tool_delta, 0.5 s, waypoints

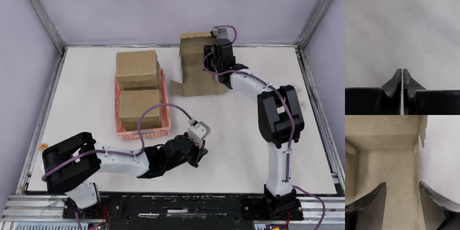R 143 831 736, -12 47 87, 99 5 11, 45. L 97 868 359, 74 43 52, 63 -20 -75, 2. Camera 956, -2 87 50, 100 2 0

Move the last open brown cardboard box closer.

R481517502494493496502 L513489501508507499501
